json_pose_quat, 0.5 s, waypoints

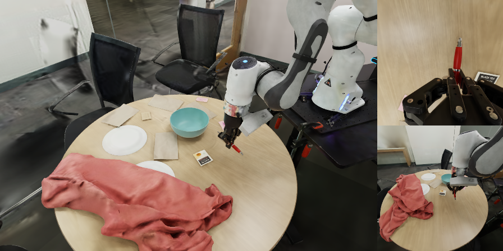R 519 63 62, -1 -1 -100, 93 37 -1, 12. Camera 878 616 699, -25 -72 -65, -95 32 0
{"arm": {"position": [0.519, 0.063, 0.062], "rotation": [0.000, -0.559, -0.829, 0.006], "gripper": 0.012}}

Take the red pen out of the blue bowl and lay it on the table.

{"arm": {"position": [0.522, 0.067, 0.027], "rotation": [-0.003, -0.570, -0.822, 0.001], "gripper": 0.000}}
